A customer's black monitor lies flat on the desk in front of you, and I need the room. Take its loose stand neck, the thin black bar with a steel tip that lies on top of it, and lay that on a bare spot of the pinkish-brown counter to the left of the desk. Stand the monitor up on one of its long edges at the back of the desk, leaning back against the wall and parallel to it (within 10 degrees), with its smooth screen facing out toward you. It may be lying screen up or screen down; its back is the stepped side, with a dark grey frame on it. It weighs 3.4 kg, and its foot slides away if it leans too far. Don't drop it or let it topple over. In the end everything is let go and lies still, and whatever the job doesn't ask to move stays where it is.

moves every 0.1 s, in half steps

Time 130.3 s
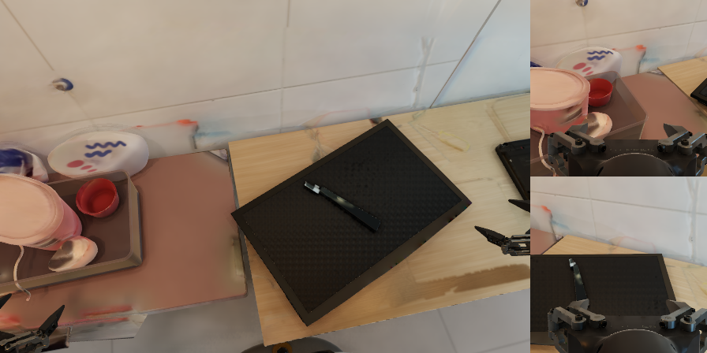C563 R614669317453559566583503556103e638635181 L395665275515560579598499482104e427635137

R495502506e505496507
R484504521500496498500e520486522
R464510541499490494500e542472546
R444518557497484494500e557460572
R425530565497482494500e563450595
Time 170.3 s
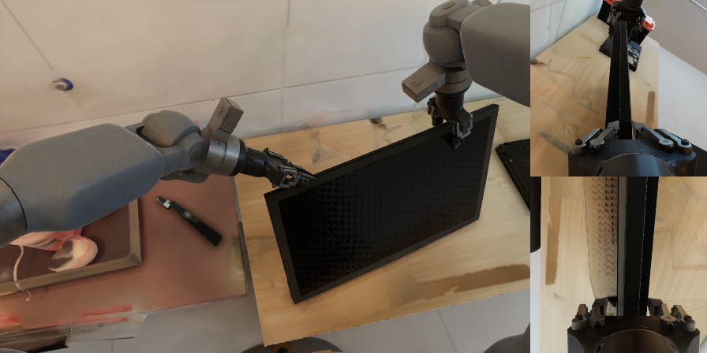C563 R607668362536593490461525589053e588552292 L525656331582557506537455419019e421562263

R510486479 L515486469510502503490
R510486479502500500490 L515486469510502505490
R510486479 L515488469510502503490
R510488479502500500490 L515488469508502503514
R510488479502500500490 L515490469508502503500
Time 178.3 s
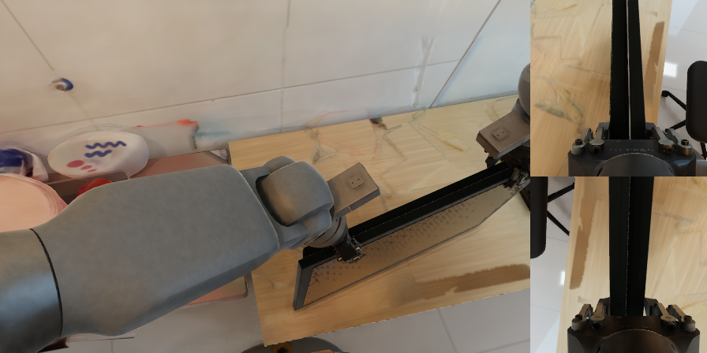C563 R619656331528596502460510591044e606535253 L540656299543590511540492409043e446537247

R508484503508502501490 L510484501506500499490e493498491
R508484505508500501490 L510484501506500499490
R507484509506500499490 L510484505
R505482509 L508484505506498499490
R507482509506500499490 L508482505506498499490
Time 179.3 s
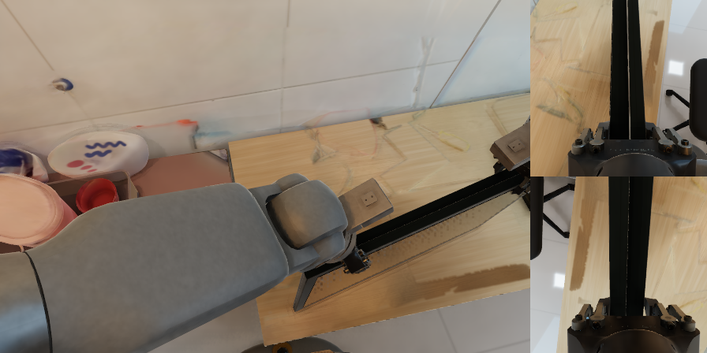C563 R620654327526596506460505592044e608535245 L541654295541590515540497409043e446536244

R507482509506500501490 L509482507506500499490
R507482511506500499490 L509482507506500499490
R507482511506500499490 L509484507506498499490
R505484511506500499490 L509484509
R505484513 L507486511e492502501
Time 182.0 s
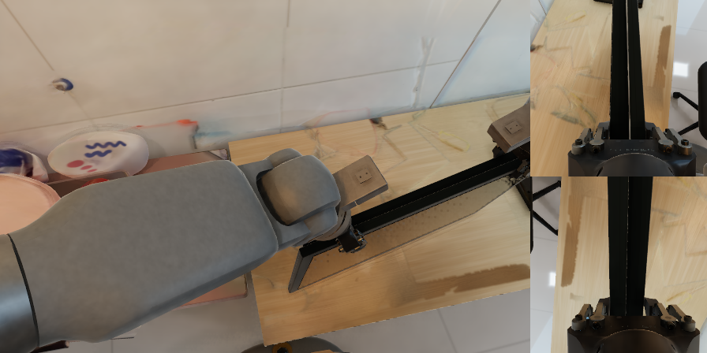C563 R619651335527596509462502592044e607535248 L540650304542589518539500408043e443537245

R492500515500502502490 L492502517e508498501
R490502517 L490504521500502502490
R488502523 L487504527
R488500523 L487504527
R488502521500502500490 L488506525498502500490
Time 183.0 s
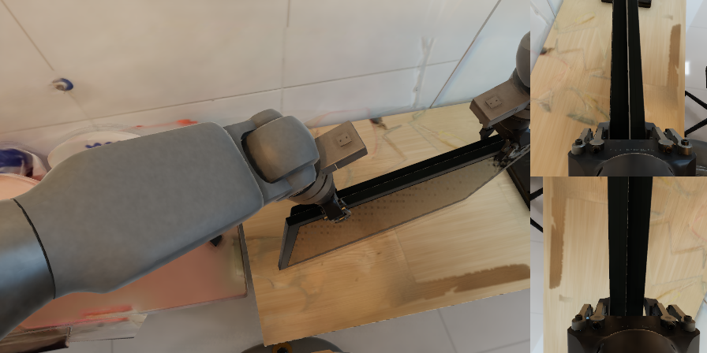C563 R615651345527596509465501594044e604536258 L535650316542589517536501407043e443539249

R490502517 L490506521500502500490
R488502521 L489506527
R488500523500502500490 L487504527
R490500515 L490504519500502502490
R490502515 L490504519
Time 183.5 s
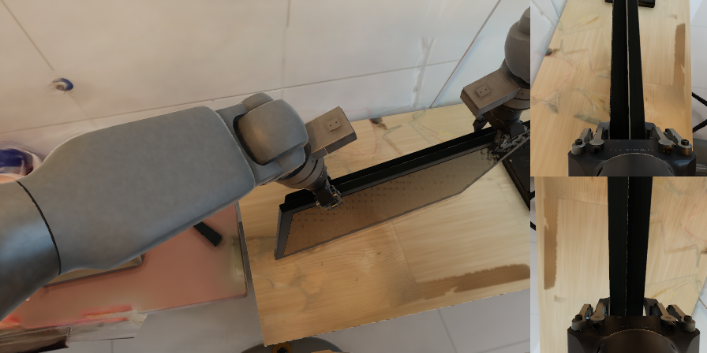C563 R613650350527596509466500594044e602537262 L532650322542589517535502406043e443541252

R490502517500502502490 L490504521
R488502521 L490504525
R490502521 L489504527500502502490
R493502513 L492504519
R491502513500502500490 L492504519
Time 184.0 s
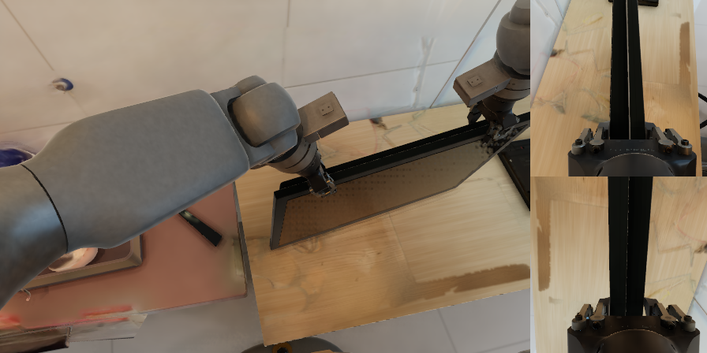C563 R612651354527596510467500594044e600538266 L530650328542589517534502406043e443542255

R488502517 L490506521500502500490
R486502521502502502490 L487504527
R488500523 L489502529502502500490e509504511
R490500515 L492502519
R490502515 L492504519
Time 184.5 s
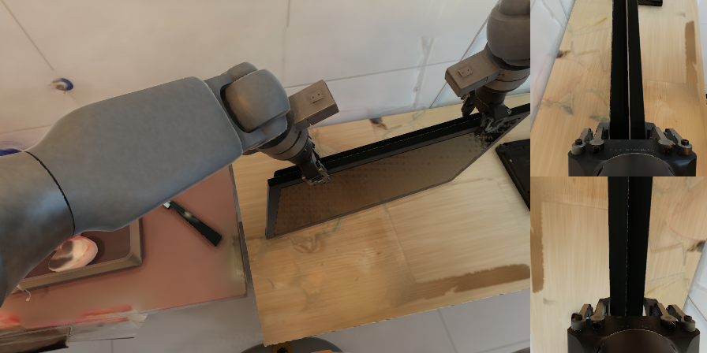C563 R610651359527596510469498595044e599539270 L528650333542589517532503405043e443543257

R490502517500502502490 L492504521500502502490
R488502521 L489504527
R488500523 L489502529
R492500515 L494504518
R491502513500502502490 L492504517500502502490
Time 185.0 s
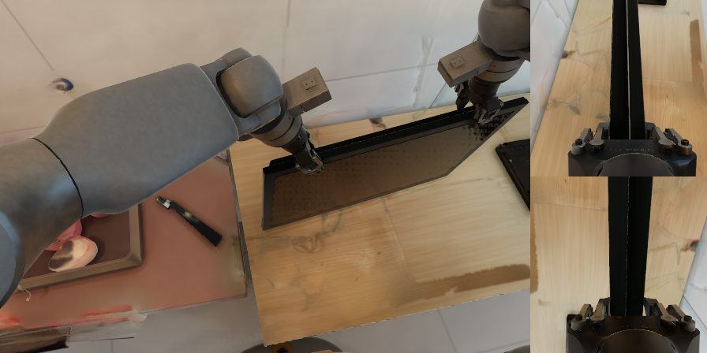C563 R608651363526596510470498595044e597541274 L526650339542589517531503405043e444545260

R490502517 L490504523
R488500523502502502490 L489504529e494516520
R488498525 L489502529502502500490e492516519
R490500515 L492502517
R490502515500502502490 L492502517
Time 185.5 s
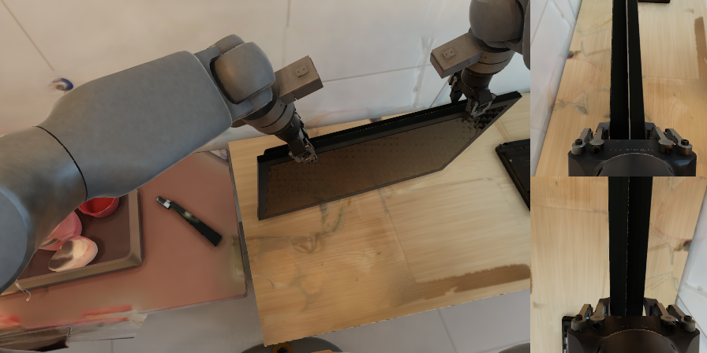C563 R606651368526596511471497596044e595542277 L523650345542589517530504405043e443548263

R490502517 L492502521500502500490
R488502523 L489502527
R490498523502502500490 L491500529502502502490
R495500514 L496502520
R493502513 L494502520e494514516
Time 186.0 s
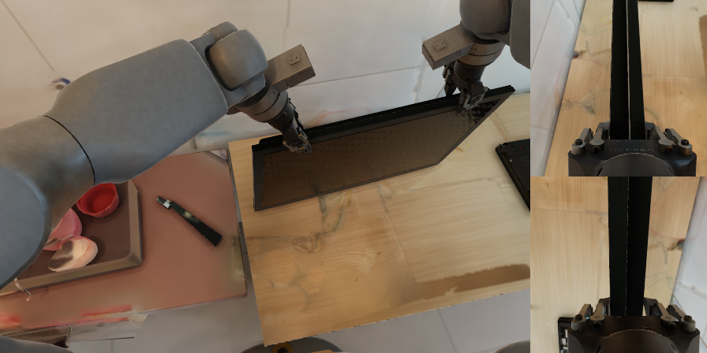C563 R604651372527596511473497596044e592544281 L521650351542589517528505404043e443550266

R490502517500502502490 L494502522500502500490e492518517
R488500523 L491500527
R490498525502502502490 L491498529502502500490
R492500515 L494500520
R493502513 L494502520
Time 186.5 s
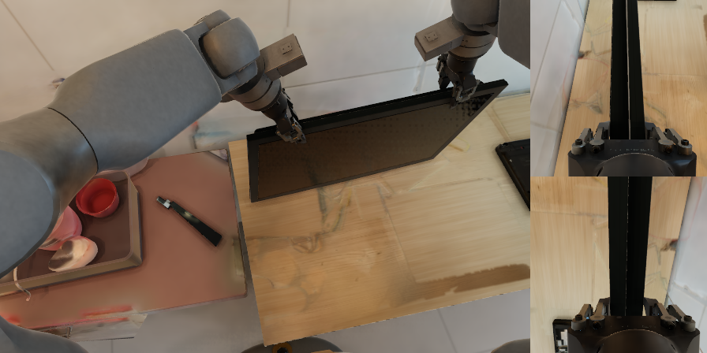C563 R601651377527596511474496597044e590546285 L518650356542589517527506404043e442553269

R492502517 L494502522500502502490
R490500523502502502490 L491500529e498520520
R490498525 L491498531e494522520
R492498517 L496500522500502500490
R490500515 L494500520
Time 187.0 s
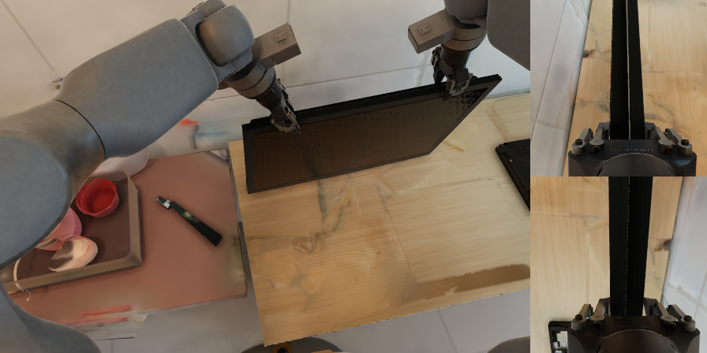C563 R599651381527596511476495597044e588548288 L516650362542589517525506403043e442557273

R490500519500502502490 L494500523
R490500525 L493500527502502500490
R490498525 L491498529
R494498518502502502490 L496498520e495518514
R494500516 L496498520e494520516
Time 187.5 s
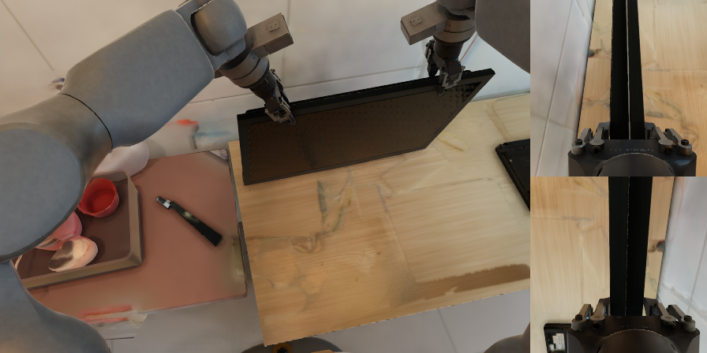C563 R597651386526596511477495597044e586551292 L513651368542589517524507403043e443561276

R492500519 L496500524500502500490
R490498525502502502490 L493498529
R491498525 L493496529
R492498523 L493498527502502500490
R492500523500502502490 L493500527e502526518
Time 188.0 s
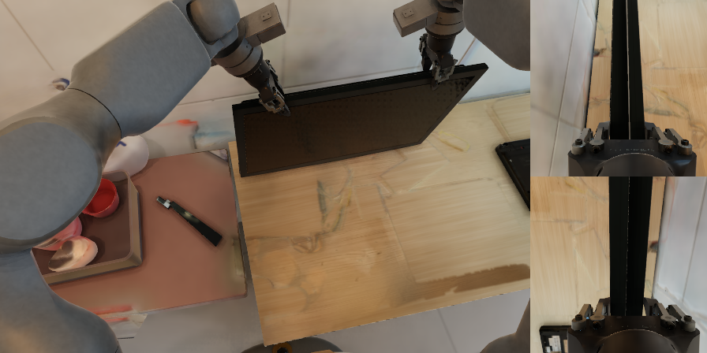C563 R595651391526596511478494597044e583555296 L510651375542589516522508403043e444565280

R491500525 L495500528e502528520
R496500518 L500498520
R496498516502502500490 L500498518
R496500516 L500498520500502500490
R494500518e505518515 L498498522
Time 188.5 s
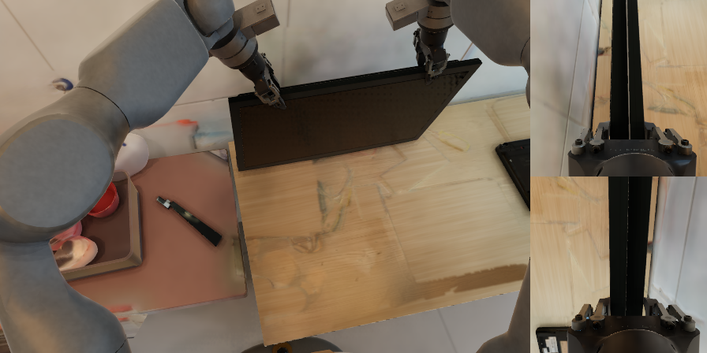C563 R593652396527596511480494598044e581558299 L508652380542589516521507403043e445570283

R497500512e509514509 L501496514e499520512
R499500512 L503498512e497520510
R499500510500502502490 L503498512
R499500512 L503498514
R499502512 L503498512500502500490
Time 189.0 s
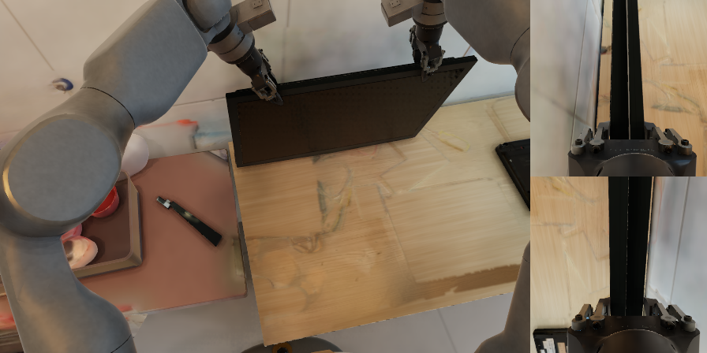C563 R592652398527596511480494598044e581561302 L507652383542589516520507402043e445574286

R499504510 L503500512
R500504504 L505502507e497516506
R502504504 L506502503e491514505
R502506504 L508502503
R502508504 L508504501
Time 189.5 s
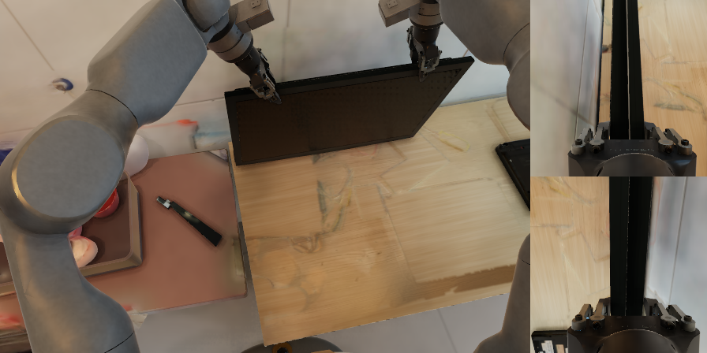C563 R591654399527596511481494598044e580563303 L506654385542589515520507402043e445578287

R504508502 L508504501
R504512502 L510508499
R504512502 L510508499
R504516500 L510510499
R504518500 L510514499e492514503
R504522500 L510518497e489516505
R504522496 L511518495
